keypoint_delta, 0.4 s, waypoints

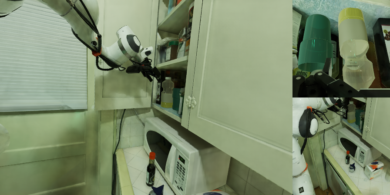R 61 -15 740, 59 70 40, -54 -2 84, 88. Camera 525, 1 12 99, 100 -7 0

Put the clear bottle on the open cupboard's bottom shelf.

R485491485510493494507498503
